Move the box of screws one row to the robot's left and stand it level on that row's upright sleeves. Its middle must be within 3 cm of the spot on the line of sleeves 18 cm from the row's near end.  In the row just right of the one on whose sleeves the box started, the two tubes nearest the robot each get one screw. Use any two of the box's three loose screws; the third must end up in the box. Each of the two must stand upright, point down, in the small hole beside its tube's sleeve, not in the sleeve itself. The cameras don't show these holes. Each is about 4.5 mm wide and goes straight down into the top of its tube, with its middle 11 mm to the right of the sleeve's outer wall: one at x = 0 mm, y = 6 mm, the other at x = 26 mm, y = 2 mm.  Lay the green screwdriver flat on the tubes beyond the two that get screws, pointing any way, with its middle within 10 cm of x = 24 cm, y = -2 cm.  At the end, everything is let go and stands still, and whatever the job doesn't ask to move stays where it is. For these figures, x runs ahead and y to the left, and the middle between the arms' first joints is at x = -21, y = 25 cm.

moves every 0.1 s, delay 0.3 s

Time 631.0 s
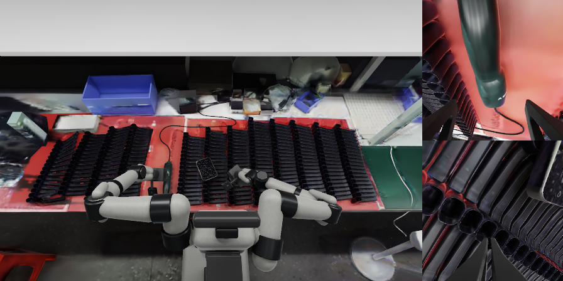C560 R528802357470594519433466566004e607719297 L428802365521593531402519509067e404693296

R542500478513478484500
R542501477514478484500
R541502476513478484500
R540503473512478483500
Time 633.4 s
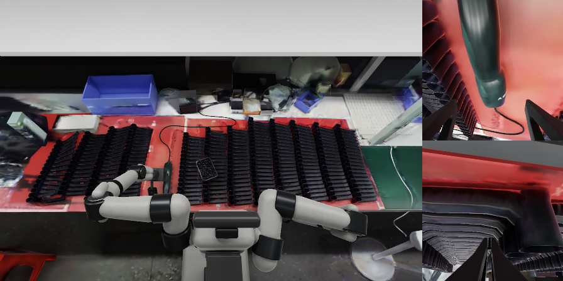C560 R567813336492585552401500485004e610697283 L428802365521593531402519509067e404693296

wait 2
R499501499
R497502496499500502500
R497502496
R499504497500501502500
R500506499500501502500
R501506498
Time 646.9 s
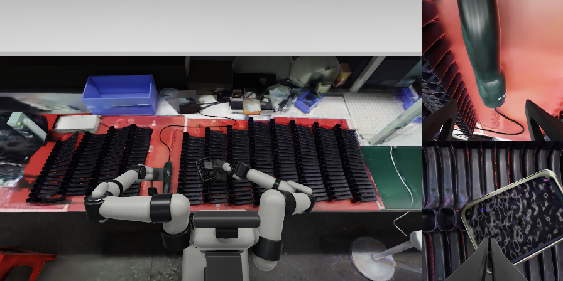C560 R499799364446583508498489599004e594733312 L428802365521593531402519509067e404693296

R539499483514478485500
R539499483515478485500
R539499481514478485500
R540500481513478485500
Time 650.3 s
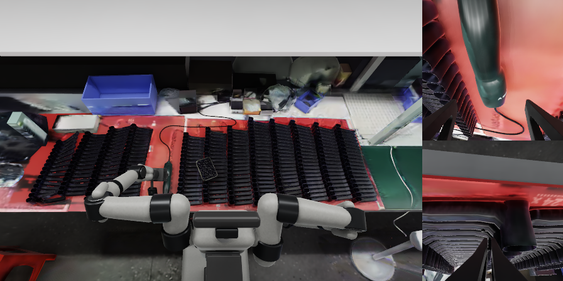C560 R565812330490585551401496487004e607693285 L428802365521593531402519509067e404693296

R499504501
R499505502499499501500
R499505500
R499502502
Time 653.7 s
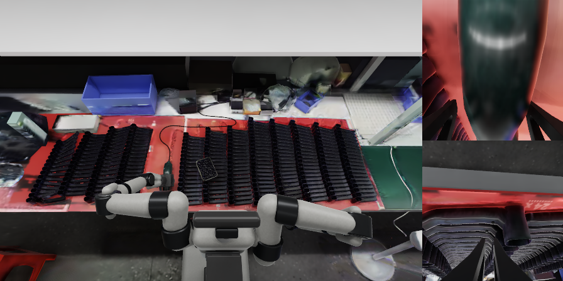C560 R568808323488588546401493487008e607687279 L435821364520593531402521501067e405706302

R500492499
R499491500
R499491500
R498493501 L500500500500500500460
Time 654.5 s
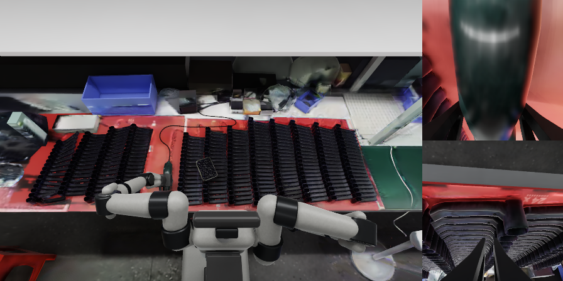C560 R569804321488588546401493487008e606683274 L434820364519593532402520501047e405706302

R498497502 L501500500500500500460
R498498502
R499498502
hold
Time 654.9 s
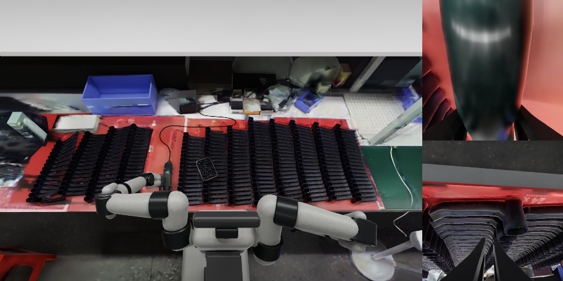C560 R568804321488588546401493486008e605683274 L434821364519593532402520501042e405706302

hold
hold
hold
L501482499
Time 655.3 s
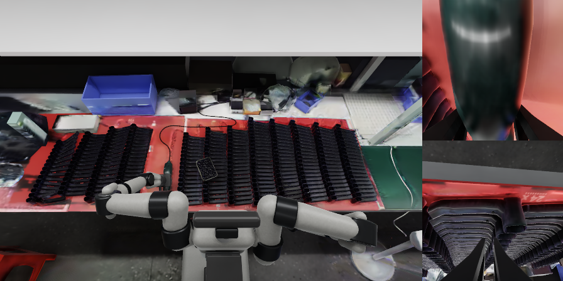C560 R568803322487588546401493486008e605682274 L434821364519593532402520501042e405704301

L501464500
L510451504
L513448513
L533451513
L548456510
L560467510501503499490
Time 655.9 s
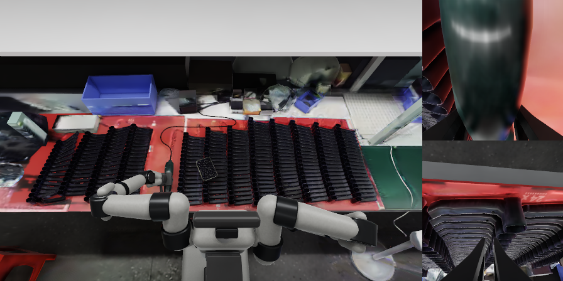C560 R568803322487588546401493486008e605682274 L439807364519593531402520500042e404698299

L564476513501504499490
L574485514501505499490
L578487516502505498490
L580488517503505498490
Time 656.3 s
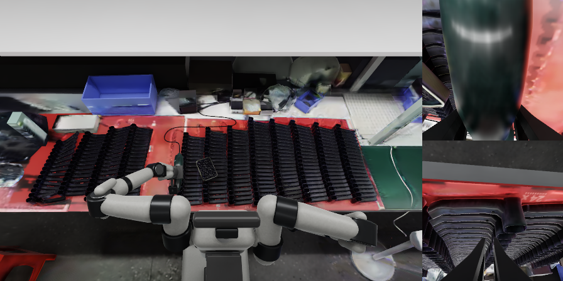C560 R568803322487588546401493486008e605682274 L459796366518594529402518501042e406695301

L580489516502505498490
L580491514502505497490
L579492513502504498490
L578495512501503498490
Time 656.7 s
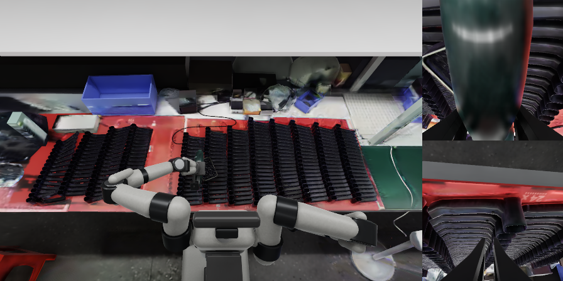C560 R568803322487588546401493486008e605682274 L488793370519594529402518507042e414703315

L580497513501503497490
L581500512501502497490
L583501510501502497490
L583501509501502497490
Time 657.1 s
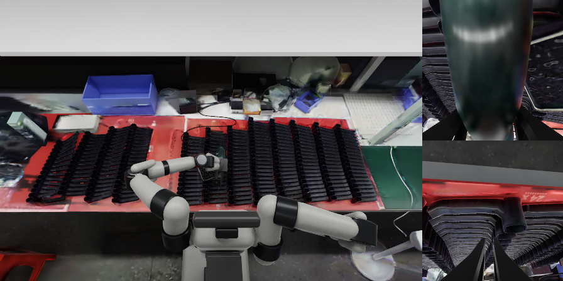C560 R568803322487588546401493486008e605682274 L516794376520594529402517510042e430714329

L584500508501502497490
L585500507501502496490
L581502507501502497490
L568510505500502497490
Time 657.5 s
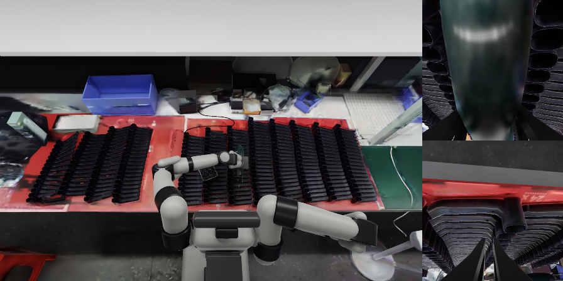C560 R568803322487588546401493486008e605682274 L541798380519594529402517510042e450723337

L560516502500502497490
L547520500500502497490
L541519497500502496490
L530514496500502496490
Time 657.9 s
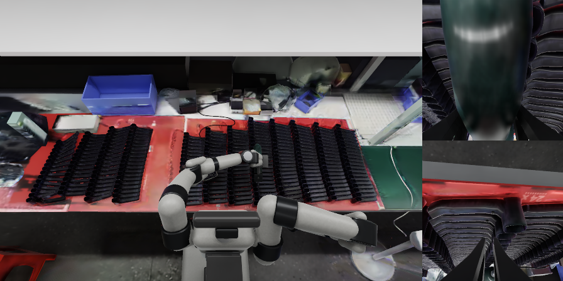C560 R568803322487588546401493486008e605682274 L568806385519594530402516510042e480728337

L523510494499502496490
L518506494499502496490
L513505493499502497490e506508496
L508504493499502498490e497512498
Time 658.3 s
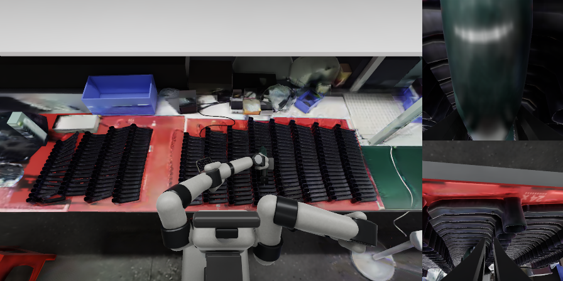C560 R568803322487588546401493486008e605682274 L576815386519593531402517510042e496728332

L503504494
L499503497
L501501497
L501501497
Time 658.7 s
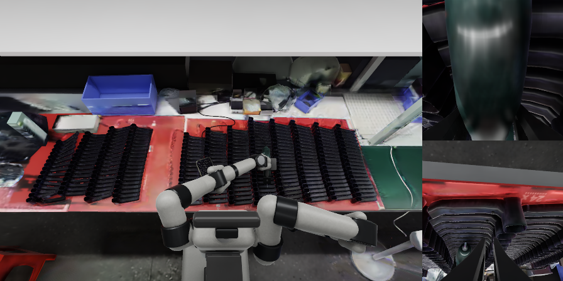C560 R568803322487588546401493486008e605682274 L580815386522593531403520511042e500729331

L501501497
L501501497
L501501498
hold
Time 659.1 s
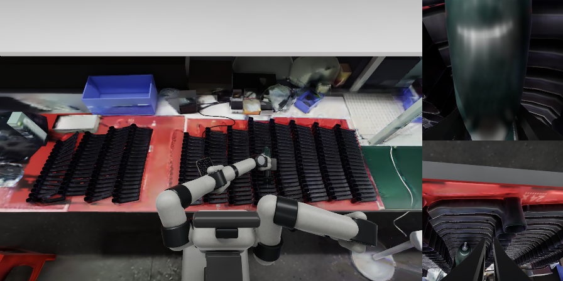C560 R568803322487588546401493486008e605682274 L580815385522593531403520511042e500729331

L499502499
L498502499
L499502499
hold
L500500500500500500521
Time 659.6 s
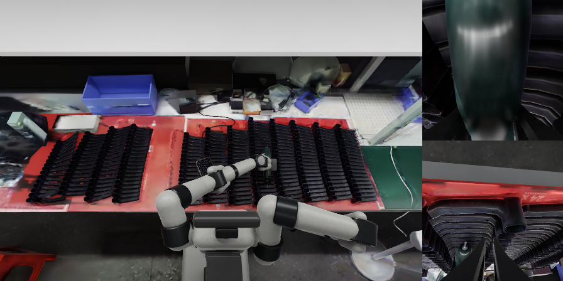C560 R568803322487588546401493486008e605682274 L580815385522593531403520512042e500729331

L499501500500500500521
L499501500500500500519
L500499502e494510500
L498490499e481515503
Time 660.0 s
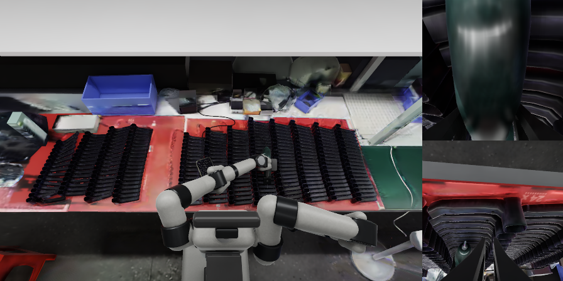C560 R568803322487588546401493486008e605682274 L580816385523593530403520512050e499730331

L494484496
L489478497
L487473501
L486469497
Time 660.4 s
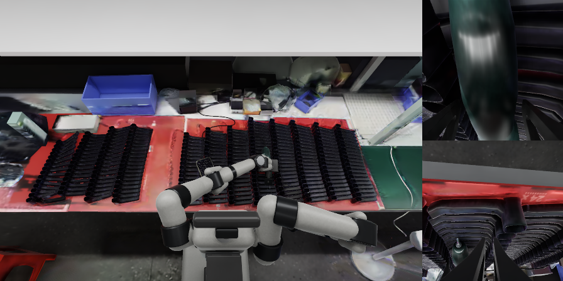C560 R568803322487588546401493486008e605682274 L581813380524593527403521513061e494733332

L485466495
L489479499
L494494503
L495501504
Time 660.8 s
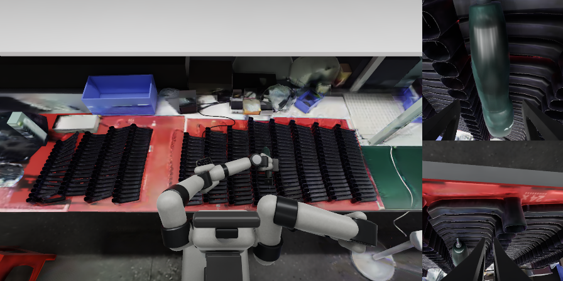C560 R568803322487588546401493486008e605682274 L578800378524593528403521512061e484736334

L496501504
L496500504
L497499503
L498499503
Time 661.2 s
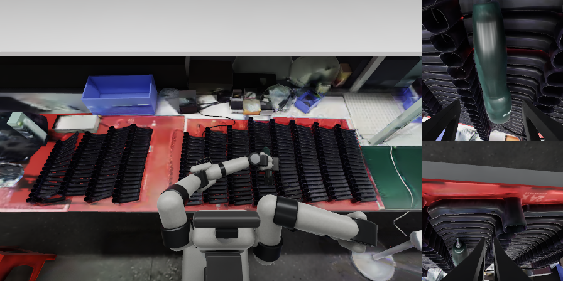C560 R568803322487588546401493486008e605682274 L577798378524593528403521513061e481736334

L499499502
L500498502
L500498501
hold
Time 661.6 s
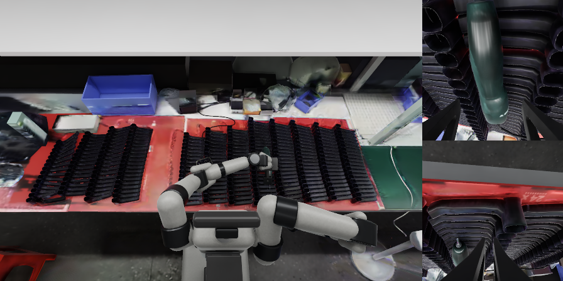C560 R568803322487588546401493486008e605682274 L576799378523593529403520512061e481736334

hold
hold
hold
hold
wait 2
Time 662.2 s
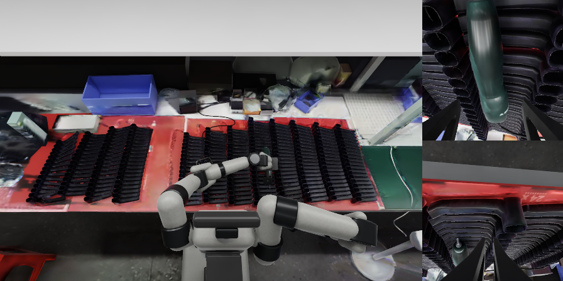C560 R568803322487588546401493486008e605682274 L576799378523593529403520512061e481736334

hold
hold
hold
hold
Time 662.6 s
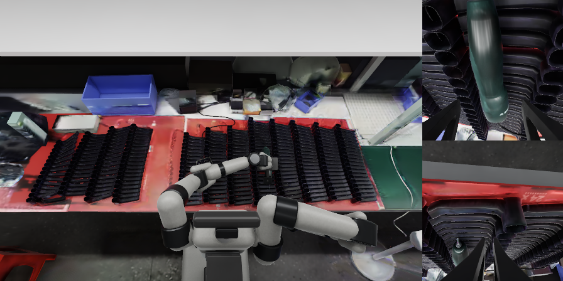C560 R568803322487588546401493486008e605682274 L576799378523593529403520512061e480736335

hold
hold
hold
